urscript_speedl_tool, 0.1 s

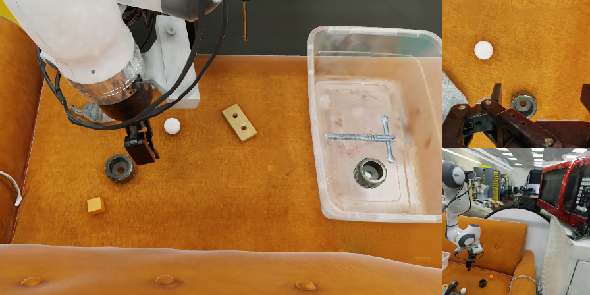R -119 510 288, 10 99 7, 18 5 -98, 87. Camera 675, 0 89 45, 100 0 0

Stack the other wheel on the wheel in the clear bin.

speedl(in_tool([-0.193, -0.051, 0.133, 0.04, -0.07, -0.25]), a=5)
rq_move(0)
